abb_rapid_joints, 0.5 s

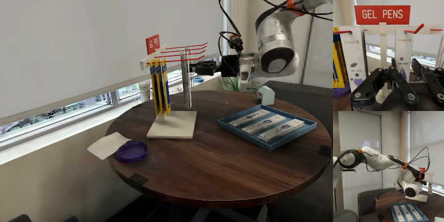R joints 0 21 -9 -103 124 127 46, 809 19 206, 83 55 0, 55 -83 0, 38. Camera 302 626 386, 67 -63 -39, -71 -70 -9
MoveAbsJ [-0.1,20.9,-9.0,-103.2,123.7,126.8,46.2], vmax, fine, tool0;
g_MoveTo 38.2;

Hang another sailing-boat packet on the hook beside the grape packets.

MoveAbsJ [-1.5,11.1,-11.2,-112.5,105.0,128.7,52.9], vmax, fine, tool0;
g_MoveTo 46.9;
